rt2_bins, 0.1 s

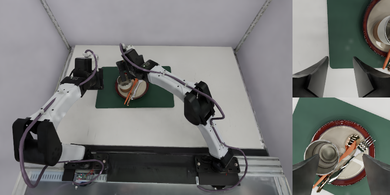R 434 115 134, 66 35 -66, 43 -90 -4, 86. L 357 281 141, 68 1 -73, 2 -100 1, 44. Camera -117 17 853, 49 1 -87, 2 -100 -1

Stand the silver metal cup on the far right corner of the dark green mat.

0 129 132 125 130 126 128 122 129 128 129 128 127 129 125
